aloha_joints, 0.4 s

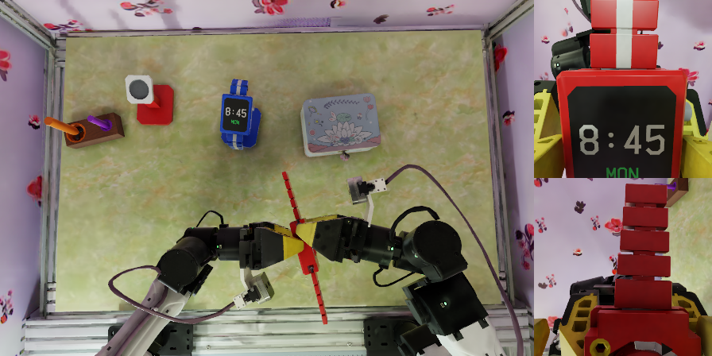R joints 23 70 53 2 -51 74, 277 -40 310, 25 95 -18, 3 -19 -98, 93. L joints -34 91 42 67 55 76, 248 -32 296, -1 -98 17, 1 -17 -98, 66. Camera 307 20 862, 9 0 -100, -2 -100 0
[-0.591, 1.586, 0.729, 1.178, 0.961, 1.331, 0.71, 0.408, 1.223, 0.925, 0.028, -0.885, 1.295, 1.00]

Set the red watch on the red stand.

[-0.592, 1.588, 0.741, 1.192, 0.958, 1.332, 0.56, 0.366, 1.160, 0.882, 0.022, -0.881, 1.287, 1.00]
